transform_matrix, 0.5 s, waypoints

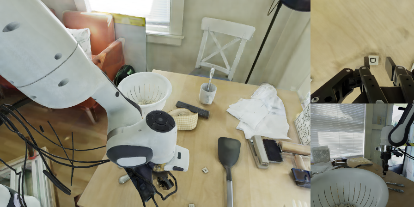R 456 -120 39, -2 1 -100, -10 99 2, 31. Camera 328 -348 688, 35 63 -70, 87 -50 -2
matrix: -0.995 -0.100 -0.016 0.456 -0.101 0.995 0.014 -0.120 0.014 0.016 -1.000 0.039; gripper: 0.031

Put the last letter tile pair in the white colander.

matrix: -0.997 -0.071 -0.005 0.461 -0.071 0.997 -0.002 -0.122 0.005 -0.002 -1.000 0.015; gripper: 0.030
